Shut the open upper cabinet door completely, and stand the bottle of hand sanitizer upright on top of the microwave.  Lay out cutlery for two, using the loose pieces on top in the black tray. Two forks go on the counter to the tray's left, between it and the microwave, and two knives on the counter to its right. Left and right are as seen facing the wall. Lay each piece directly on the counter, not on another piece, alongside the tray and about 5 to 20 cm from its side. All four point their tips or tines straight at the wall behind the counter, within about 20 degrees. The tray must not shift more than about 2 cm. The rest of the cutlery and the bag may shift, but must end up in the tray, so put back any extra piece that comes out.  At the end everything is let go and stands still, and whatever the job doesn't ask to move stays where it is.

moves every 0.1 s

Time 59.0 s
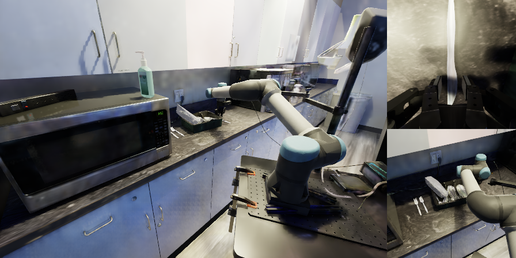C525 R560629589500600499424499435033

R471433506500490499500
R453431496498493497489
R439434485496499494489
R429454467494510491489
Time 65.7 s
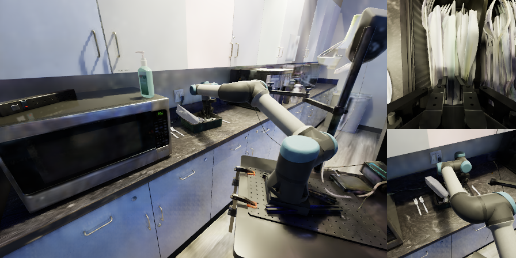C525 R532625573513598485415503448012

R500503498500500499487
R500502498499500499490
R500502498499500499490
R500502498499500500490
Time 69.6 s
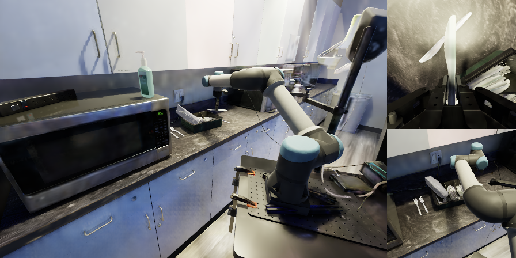C525 R551606580499600499503499400010

R548511517495422500490
R548514516495422499490
R548516514495422498490
R548518513495422498490
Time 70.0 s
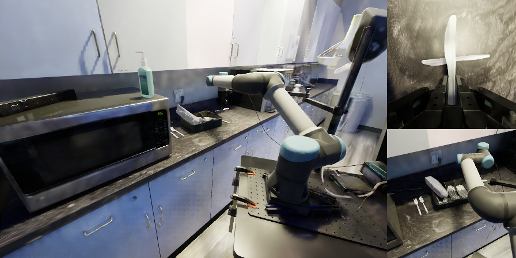C525 R563608584502600495564495423010

R543523511496422497490
R538527509497422496490
R528534505499422496490
R520540502500422497490
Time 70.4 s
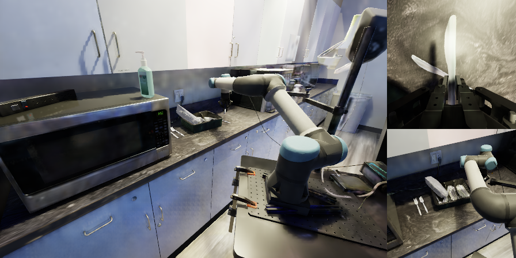C525 R572613586507600497597492478010

R514544500501423497490
R510544498502423498490
R508539498502432499490
R506534497502441499490
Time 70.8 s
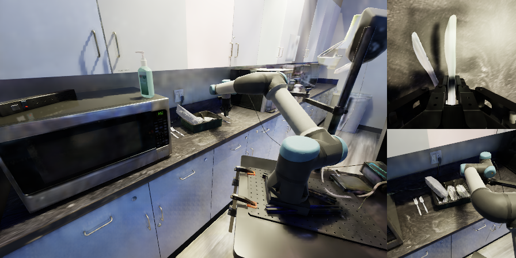C525 R575624586509600503591490539010

R504528498502459500490
R503523498501473500490
R502515499501485500490
R501509499500493500490
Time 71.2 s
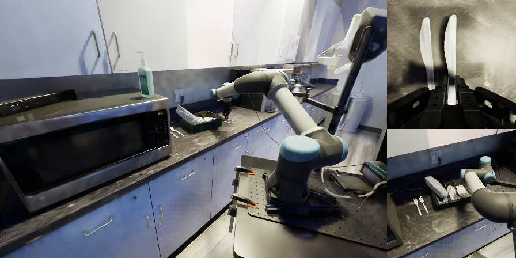C525 R575629586508599507577490563010

R501506499500497500515
R501504499500499500515
R501504499500499500515
R501503499500500500515
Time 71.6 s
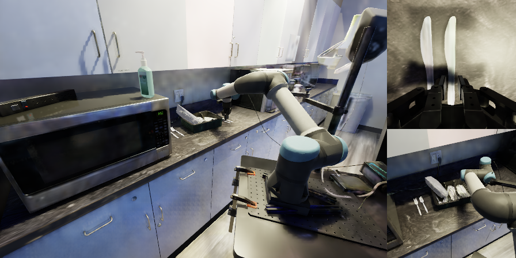C525 R575630586508599507576489564022

R500503499500500500505
R500502499
hold
hold
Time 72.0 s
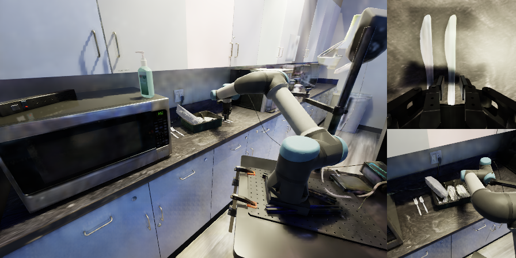C525 R575631586508599507576489564025

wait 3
R500486500
R500474500
R500455500500500500540
R500439501500500500540
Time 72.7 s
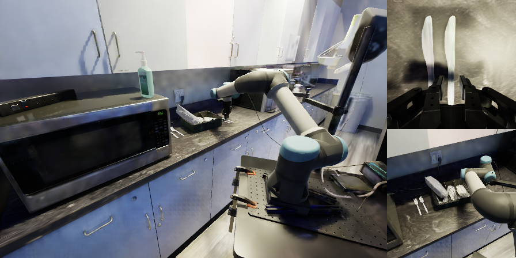C525 R576626586508599507576490564025

R500437501500500500540
R500439501500500500540
R500454501500500500540
R500469501500500500531
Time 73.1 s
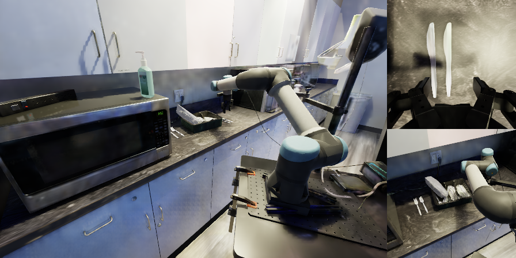C525 R576613586508599506576490564066

R500481501500500500520
R500489501501500500519
R500493501501500500505
R500495501
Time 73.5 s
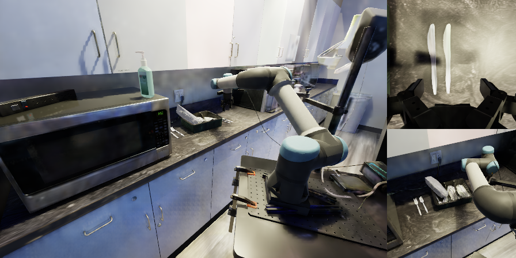C525 R576610586508599506576490564085

R500496500
R500498500
hold
hold
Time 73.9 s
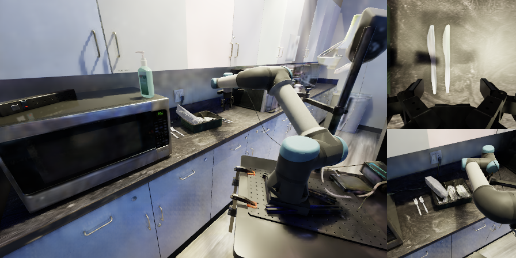C525 R576609586508599507576489564085

hold
hold
hold
hold
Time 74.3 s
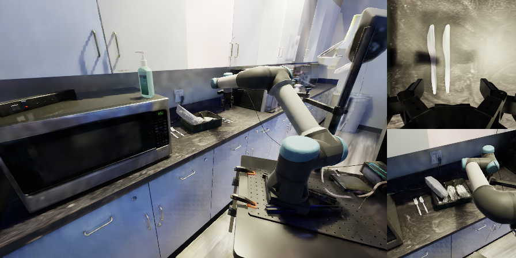C525 R576609586508599507576489564085

hold
hold
hold
hold
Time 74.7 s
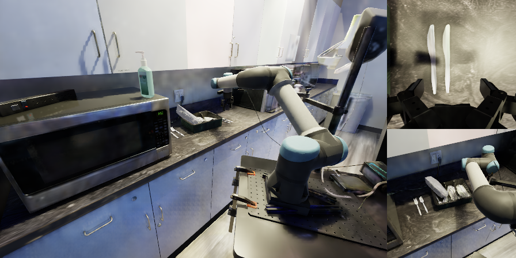C525 R576609586508599507576489564085

hold
hold
hold
hold
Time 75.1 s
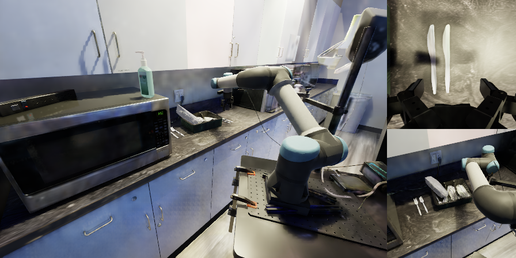C525 R576609586508599507576489564085

done
